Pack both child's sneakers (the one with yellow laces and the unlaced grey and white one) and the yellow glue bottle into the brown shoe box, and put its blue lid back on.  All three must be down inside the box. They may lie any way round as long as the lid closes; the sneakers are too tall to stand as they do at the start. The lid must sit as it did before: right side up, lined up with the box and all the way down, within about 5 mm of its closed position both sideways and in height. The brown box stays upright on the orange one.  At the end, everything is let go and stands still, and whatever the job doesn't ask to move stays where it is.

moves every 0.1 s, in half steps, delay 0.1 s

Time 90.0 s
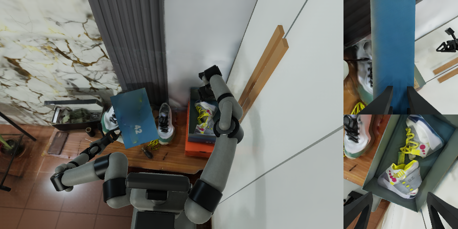C560 R547732406494599513593501536066e547658324 L428782388578485560518413455013e388722297

L549438521470526498490
L563440522472526498490
L576438526474524496490
L584454523480518495490
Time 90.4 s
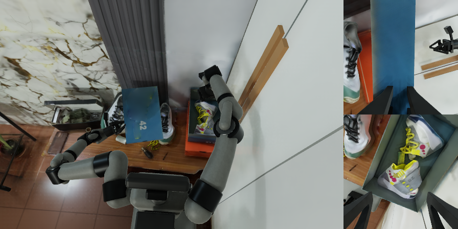C560 R547732406494599513593501536066e547658324 L439771391588495548509404472013e387714302

L581468517486514497490
L577482511486512497490
L553488509492508498490
L555488511496506498490
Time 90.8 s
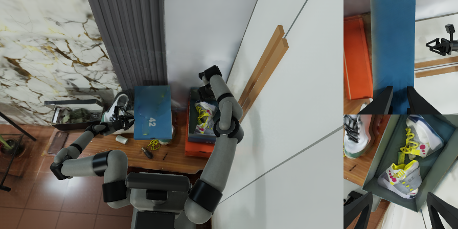C560 R547732406494599513593501536066e547658324 L453765394592497540504402482013e390715307

L563496510494506500490
L581492509492508498490
L558490505494506498490
L556490507496506498490
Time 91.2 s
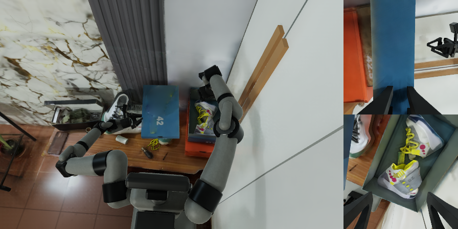C560 R547732406494599513593501536066e547658324 L465764396593498537503401486013e393719310

L565498508496506500490
L581496509494506498490
L555498507496504498490
L551496509496504500490
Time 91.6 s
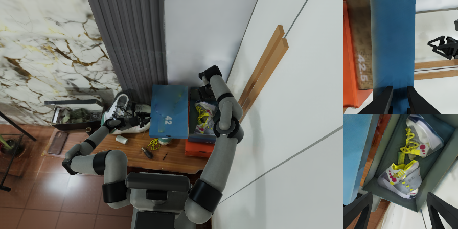C560 R547732406494599513593501536066e547658324 L477763397594497534501401489013e397723314

L561500512494504502490
L577498511494506500490
L556494507
L553498509496504500490
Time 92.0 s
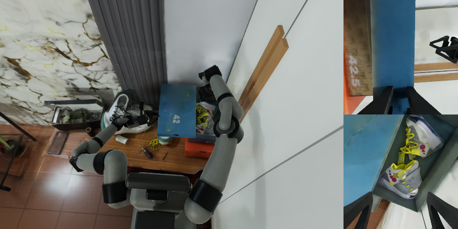C560 R547732406494599513593501536066e547658324 L489762399595498531500400492013e402726318

L561502510494504502490
L575498510494506500490
L556494507496504498490
L543496509496502500490
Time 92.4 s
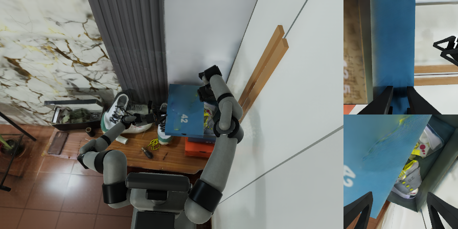C560 R547732406494599513593501536066e547658324 L500761400596498528499400495013e408730322

L536504506
L538502504496504502490e529520510
L534498504e527520510
L524500507
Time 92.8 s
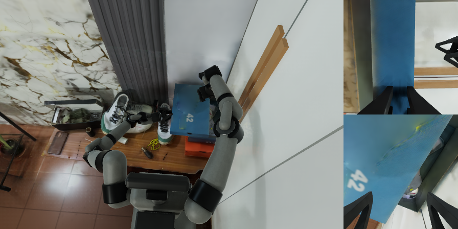C560 R547732406494599513593501536066e547658324 L508759402596498527498400497013e413732325

L518512503496502502490
L516512501
L516508501
L516506499
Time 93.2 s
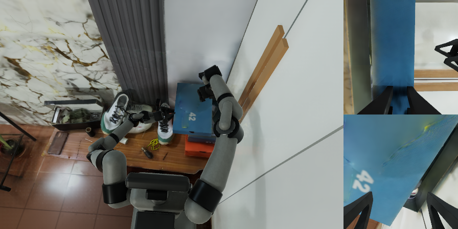C560 R547732406494599513593501536066e547658324 L511760402596498527498400499013e416733326

L514508501
L512510499
L510510499e512514499
L504508500e510512499
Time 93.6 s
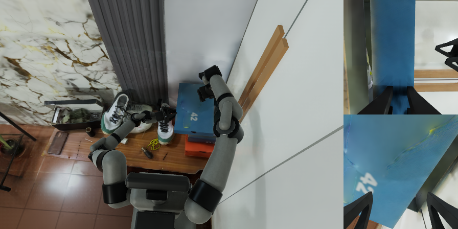C560 R547732406494599513593501536066e547658324 L513760402597498526498400499013e417734326

L502506500
L504508494
L504506496
L504506496
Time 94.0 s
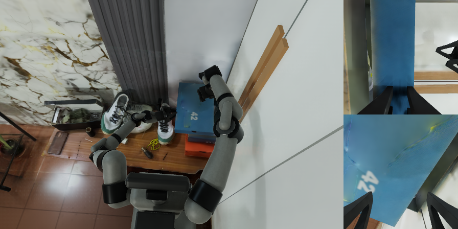C560 R547732406494599513593501536066e547658324 L513760403596498527498400499013e418735326

L502504498
hold
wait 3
L528510502504500496490
L556518505507500490490
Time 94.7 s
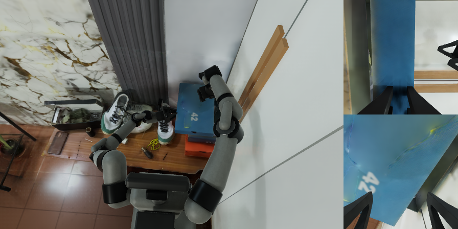C560 R547732406494599513593501536066e547658324 L514761403597499526500400499013e419736326

L564524504509500485490
L554528505507498488490
L530536504504498492490
L514538501
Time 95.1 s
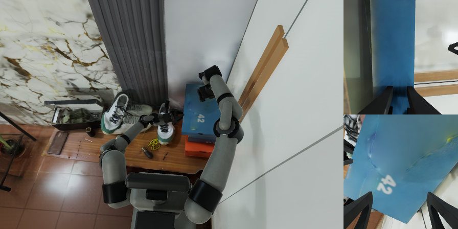C560 R547732406494599513593501536066e547658324 L525767403596492525494400493013e428740328

L504538502
L502534502
L502520500
L502506504
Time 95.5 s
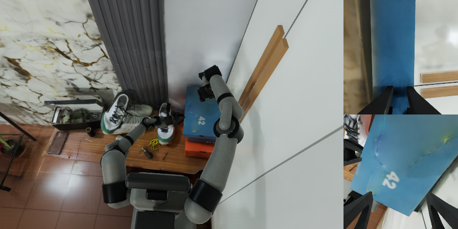C560 R547732406494599513593501536066e547658324 L526774403596492525493400493013e433741329

L501498510
L499496514
L497496516
L497494520
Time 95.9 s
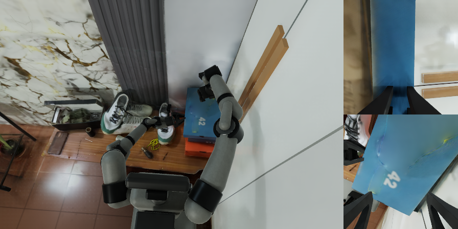C560 R547732406494599513593501536066e547658324 L527776404596491525492400494013e434741330

L497494518
L497500512498498500490
L496506508494498500490
L496510506490498501490
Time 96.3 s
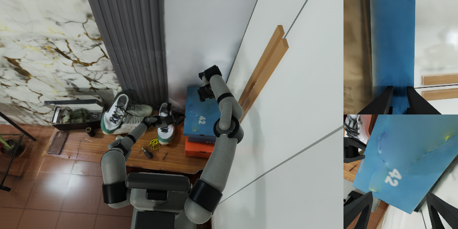C560 R547732406494599513593501536066e547658324 L527776405596491525492400495013e436740331

L496510504488500501490
L496506504492500500490
L496502504
L496500504
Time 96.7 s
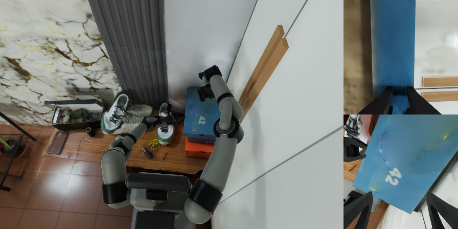C560 R547732406494599513593501536066e547658324 L527777406596493525492400500013e437740332

L496500502
L496500504
L496500504
L496500502
L496500502
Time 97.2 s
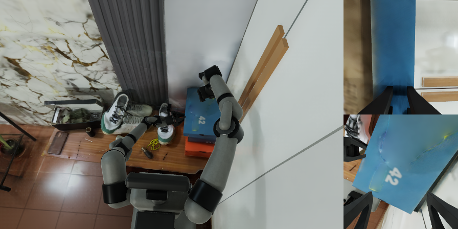C560 R547732406494599513593501536066e547658324 L527777406596493525492400501013e437740332

L496500502
L498500502500498500522
L498500502500498500522
L498500500500500500519
hold
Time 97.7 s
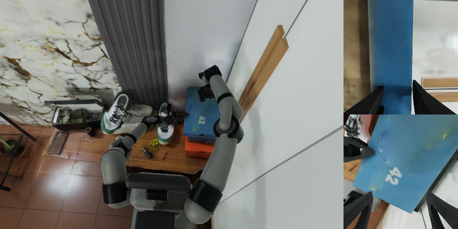C560 R547732406494599513593501536066e547658324 L527777406596493526492400501032e437740332

hold
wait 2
L482500501502500504500
L464500504502500508500
L452504505501500510500
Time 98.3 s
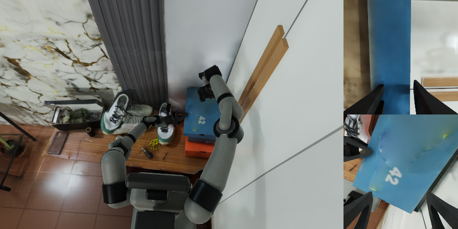C560 R547732406494599513593501536066e547658324 L525777406596494526494400500033e436739332

L452502505501500510500
L474496502500500506467
L492496500500500504467
L502496500500502500480
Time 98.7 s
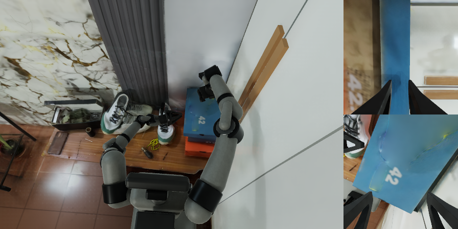C560 R547732406494599513593501536066e547658324 L517778407596499527499400500011e431738331

L504494500
L504498498
L504498498
L512498499
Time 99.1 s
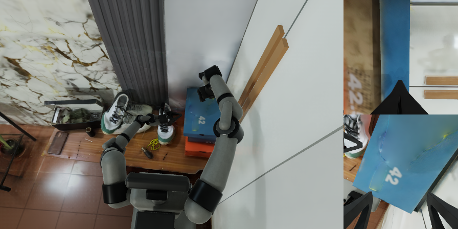C560 R547732406494599513593501536066e547658324 L517778407596500526500400500000e431738331

L520498499
L524498499
L522502497
L520506497
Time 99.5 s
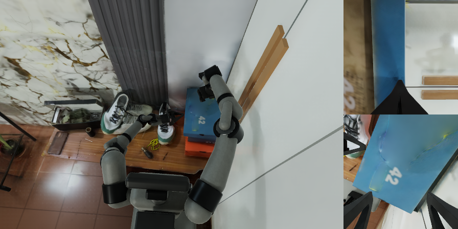C560 R547732406494599513593501536066e547658324 L520776407597498526498400500000e432738331

L522506495
L516508495
L514508495
L514508495
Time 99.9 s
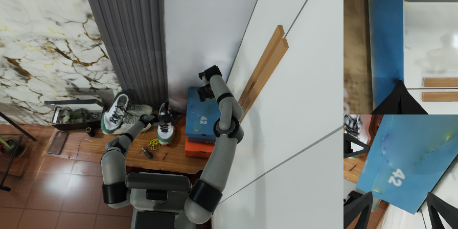C560 R547732406494599513593501536066e547658324 L523776407597498526498400499000e434738332

L516508495
L516508495
L516508495
L516510495
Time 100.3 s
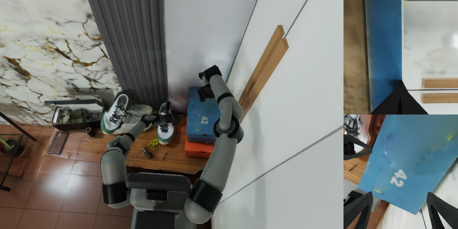C560 R547732406494599513593501536066e547658324 L526775407597497526497400499000e435739332

L510510495
L506512496
L502512496
L500512496
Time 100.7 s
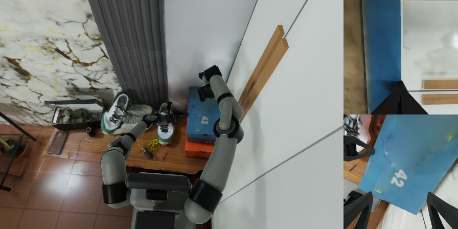C560 R547732406494599513593501536066e547658324 L527775407597497526497400499000e436739332

L500512496
L500512496
L500510496
L500510496
L500510496
L496488498500500504514
L492466498500500502509
L474482502498500500508
L459504511
L467510510
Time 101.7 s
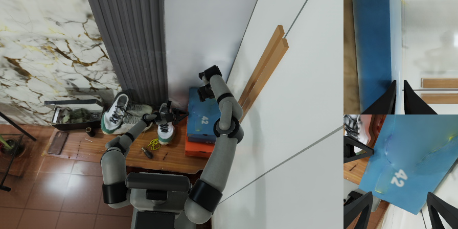C560 R547732406494599513593501536066e547658324 L526773406597500525500400500008e433738332

L483514509
L498516502
L502514502
L510496499
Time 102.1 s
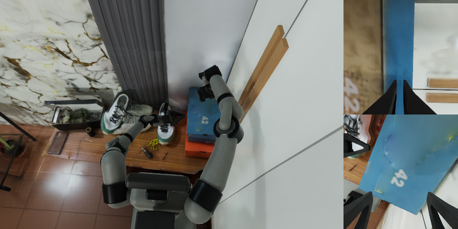C560 R547732406494599513593501536066e547658324 L522779407596501526501400501008e434738332

L514490499
L516488497
L518486497
L514486497
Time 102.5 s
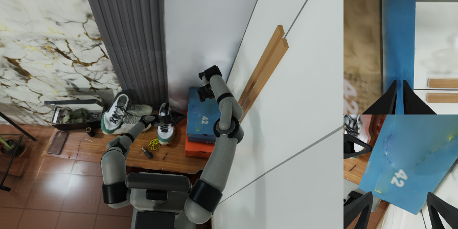C560 R547732406494599513593501536066e547658324 L524779407597500526500400500008e435739332

L516492493
L516492493
L516490495
L512488497
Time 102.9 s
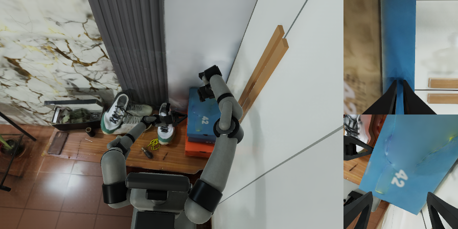C560 R547732406494599513593501536066e547658324 L526779406597501526501400500008e435739332

L508488500
L506490500
L506490500
L504490500
L504492500
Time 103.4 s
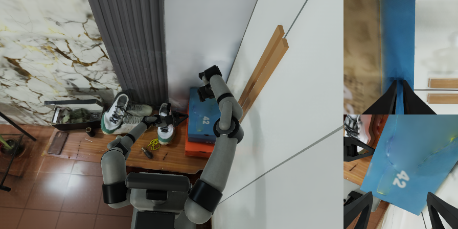C560 R547732406494599513593501536066e547658324 L526779406597500526500400500008e435739332

L502494500
L500496500
hold
hold
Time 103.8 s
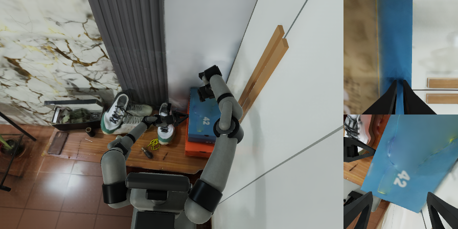C560 R547732406494599513593501536066e547658324 L527778406597499526499400500008e435739332

hold
hold
L476500493500500502540
L453500487500500500540
L429508484500500502540
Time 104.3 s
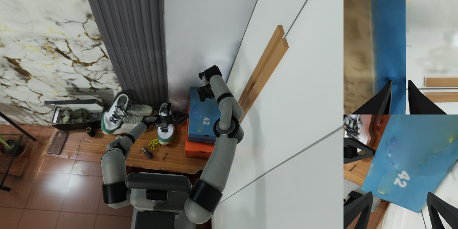C560 R547732406494599513593501536066e547658324 L525776405597498526498400499030e433740331

L427514482498498504521
L441506484498500502509
L467504490
L473504490
